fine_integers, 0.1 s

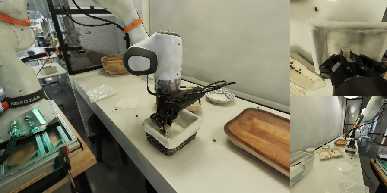R 359 -405 35, 0 0 -100, -100 5 0, 31. Camera 19 -688 405, 58 68 -46, 74 -67 -5
35906,-40464,3486,21665,-22702,-30,3061

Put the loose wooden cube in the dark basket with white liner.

35906,-40464,3486,21654,-22735,-58,4427
